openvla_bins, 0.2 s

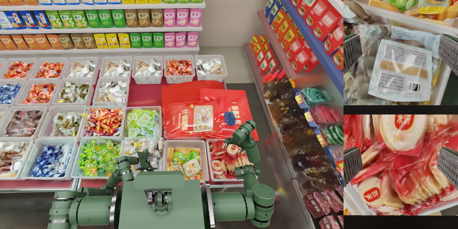R 408 228 1270, 2 51 86, 92 33 -22, 82. L -112 304 1236, 38 24 89, 33 87 -37, 82. Camera 1403, 0 -55 -83

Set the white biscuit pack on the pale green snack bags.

128 128 128 128 128 128 255 120 138 136 126 110 157 255
